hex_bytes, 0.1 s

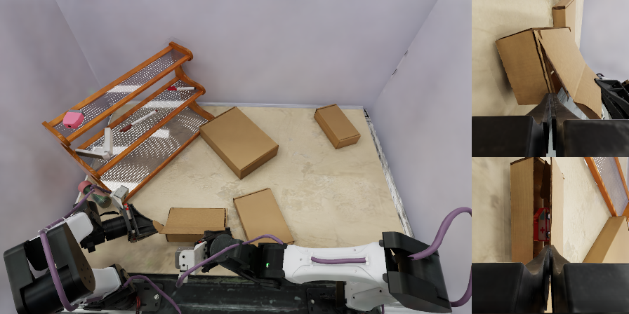R -78 725 235, -73 50 46, 0 -68 74, 2. L -227 777 278, 84 31 45, 34 -94 2, 0. Camera 856, 0 83 56, 100 0 0

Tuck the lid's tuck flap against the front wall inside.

800800800800800800FF67E880E8137F37FC7F6FFF
